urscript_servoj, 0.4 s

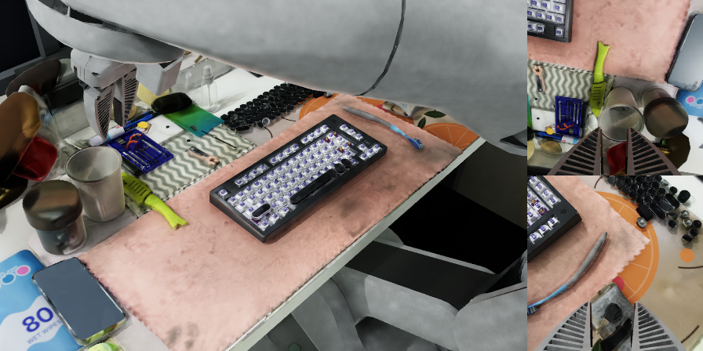R joints 26 -74 -127 -109 63 -49 26, 502 -296 64, 20 24 -95, 78 -63 0, 50. L joints -39 57 130 -93 17 -38 -57, 590 315 200, 31 5 -95, -27 96 -3, 29. Camera -95 594 723, 57 -48 -67, -64 -77 0
servoj([0.4506, -1.2829, -2.2223, -1.8984, 1.1057, -0.8590, 0.4555]) # right
rq_move(148) # right
servoj([-0.6807, 1.0030, 2.2695, -1.6304, 0.3006, -0.6553, -0.9919]) # left
rq_move(193) # left

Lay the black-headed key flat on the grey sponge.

servoj([0.5155, -1.3028, -2.2138, -1.9347, 1.1042, -0.9247, 0.4925]) # right
rq_move(64) # right
rq_move(192) # left
